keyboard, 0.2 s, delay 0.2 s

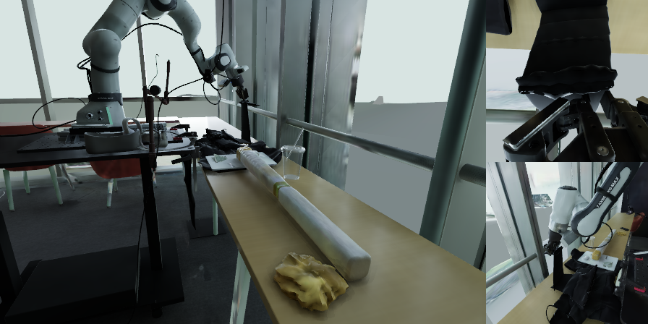R 22 102 1623, 41 90 14, -33 1 94, 20. Camera 372, 0 28 96, 100 0 0

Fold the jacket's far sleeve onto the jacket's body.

> a22 f7 s9 x20
